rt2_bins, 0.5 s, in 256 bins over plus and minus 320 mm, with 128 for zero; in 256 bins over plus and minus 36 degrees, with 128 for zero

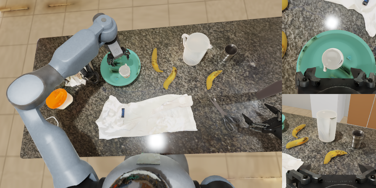R 303 -443 241, 76 31 -57, 39 -92 1, 103. L 581 161 165, 1 0 -100, -47 88 0, 80. Camera 156 -35 1020, 27 9 -96, 1 -100 -10

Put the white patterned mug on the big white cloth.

0 128 128 128 128 128 128 0 127 128 117 127 128 129 41
